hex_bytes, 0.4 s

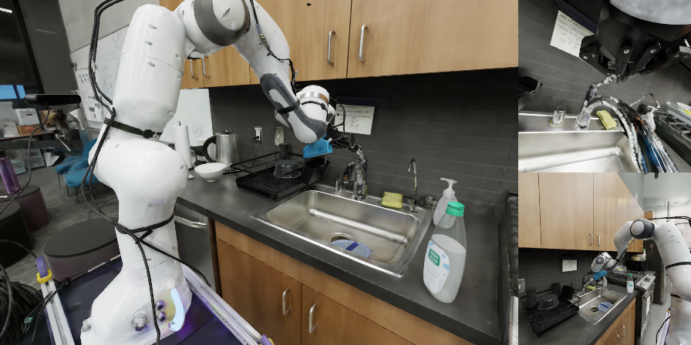R 350 221 931, 84 50 21, 42 -34 -84, 9. Camera 597, -1 31 95, 100 4 0

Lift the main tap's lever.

8DC7AC8EB804816807E64
